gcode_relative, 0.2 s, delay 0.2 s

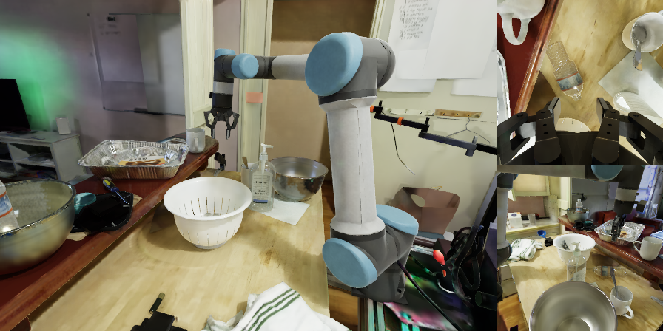R 563 -276 277, 3 9 -100, -91 -41 -6, 45. Camera 247 613 529, 20 -91 -37, -97 -23 4

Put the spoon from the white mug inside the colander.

G91 G1 X-12.2 Y-7.6 Z-7.4 A7.5 B2.8 C-7.8 S44.5
